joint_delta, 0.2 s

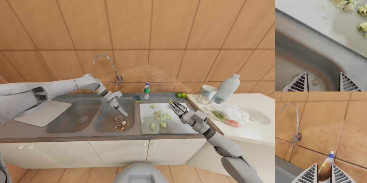R joints -85 -27 16 -109 25 26 34, 495 -235 218, 83 53 15, 49 -84 23, 21. L joints -29 55 90 -85 -52 45 -59, 519 133 81, -8 -58 -81, -86 -37 35, 51. Base. Camera 51 25 611, 84 0 -54, 0 -100 0

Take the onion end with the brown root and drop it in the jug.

R488505535472512438445497 L495486523476558502557502 B500500500
